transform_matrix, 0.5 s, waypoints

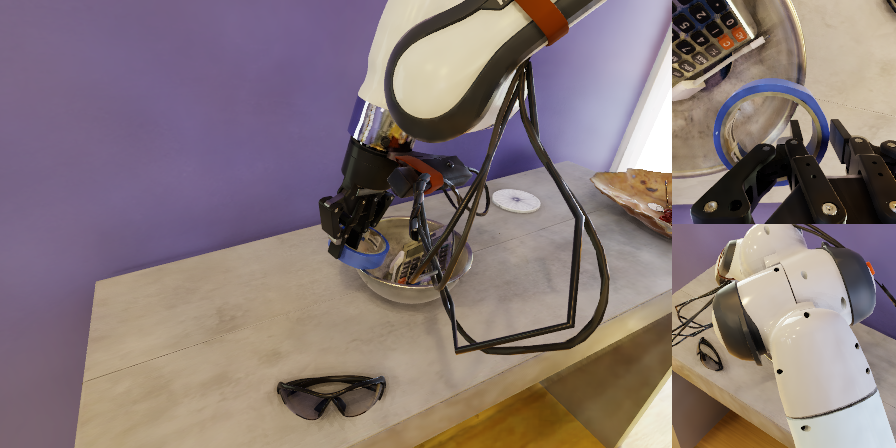R 544 522 104, 11 26 -96, -24 94 23, 31. Camera 146 761 439, 74 -42 -53, -50 -86 -2
matrix: -0.965 -0.237 0.109 0.544 -0.203 0.944 0.259 0.522 -0.164 0.228 -0.960 0.104; gripper: 0.031

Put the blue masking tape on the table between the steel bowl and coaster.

matrix: -0.967 -0.233 0.103 0.542 -0.200 0.944 0.262 0.521 -0.158 0.233 -0.960 0.104; gripper: 0.000
